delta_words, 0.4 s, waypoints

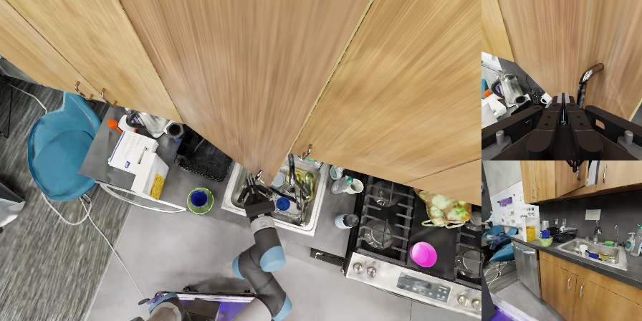R 25 943 183, -22 38 90, 97 0 24, 1. Camera 1686, -1 96 27, 100 1 0

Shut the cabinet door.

R right 7 down 3 away 8 ccw 1 close 1
